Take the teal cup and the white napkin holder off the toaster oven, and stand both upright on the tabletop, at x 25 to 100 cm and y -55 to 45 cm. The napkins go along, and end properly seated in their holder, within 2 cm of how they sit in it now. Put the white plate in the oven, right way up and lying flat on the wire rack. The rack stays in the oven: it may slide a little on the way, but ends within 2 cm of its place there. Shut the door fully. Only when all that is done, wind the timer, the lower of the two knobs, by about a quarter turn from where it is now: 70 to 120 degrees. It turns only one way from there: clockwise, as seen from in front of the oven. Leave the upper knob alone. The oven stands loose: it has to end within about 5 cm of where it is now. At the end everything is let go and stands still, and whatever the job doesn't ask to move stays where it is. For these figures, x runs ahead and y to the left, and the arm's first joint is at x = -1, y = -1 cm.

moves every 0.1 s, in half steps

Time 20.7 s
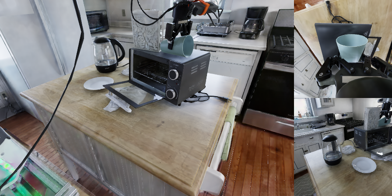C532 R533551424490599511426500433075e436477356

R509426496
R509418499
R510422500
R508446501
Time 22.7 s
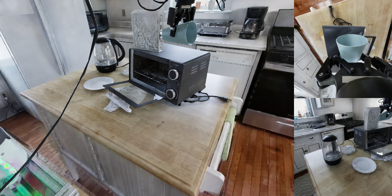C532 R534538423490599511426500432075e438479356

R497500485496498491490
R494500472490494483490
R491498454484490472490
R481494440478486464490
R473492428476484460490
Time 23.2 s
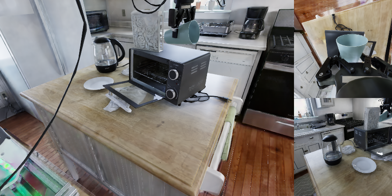C532 R536539421499600506428504431075e434475355

R465490419475482459490
R461492412476482460490
R460494411478482459490
R458496412478484459490
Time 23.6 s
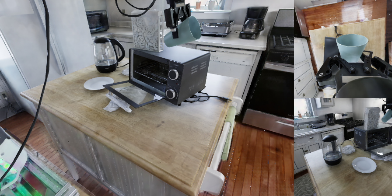C532 R536537412519598494435508425075e422463351

R456498413478484459490
R457498417479484461490
R457498420481482460490
R459498421481482460490
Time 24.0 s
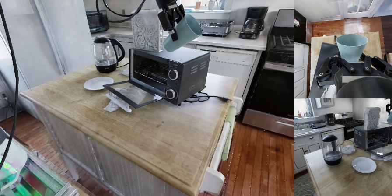C532 R534537402539591483442510419075e412456344

R459496423481482460490
R459496426482482461490
R459496431483480463490
R459502431483480463490
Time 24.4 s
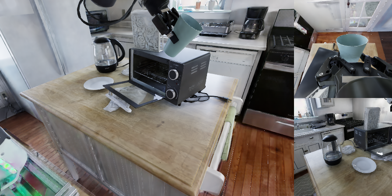C532 R532535390560576475451511414075e403451337

R461506429484480465490
R463522426485480466490
R466536423488482469490
R472552421490484475490
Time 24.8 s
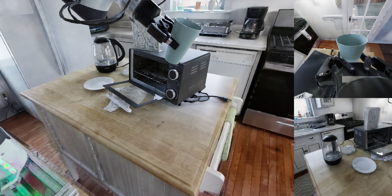C532 R531538380575560473459510409075e399449331

R475562422492484479490
R478556437494486485490
R481560440495488486490
R483564443495490489490
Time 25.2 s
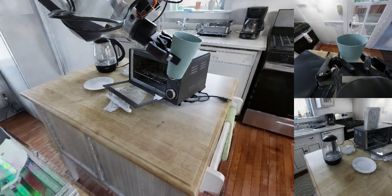C532 R530546369582550473464509407075e399449330

R488572439495490489490
R487560455498492494490
R490564453496492495490
R493566450495492494490
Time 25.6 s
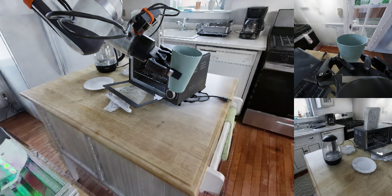C532 R530554362586545474467509406075e401450330

R495576442494492492490
R493564450495494494490
R495566449494496492490
R497566448493494490490
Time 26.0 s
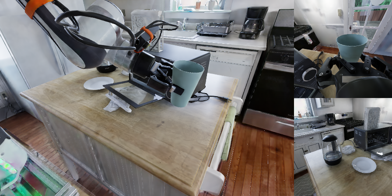C532 R531562355588541475470508405075e405451332

R496572441492494489490
R493562450494494492490
R494564448494494492490
R496566446493494490490
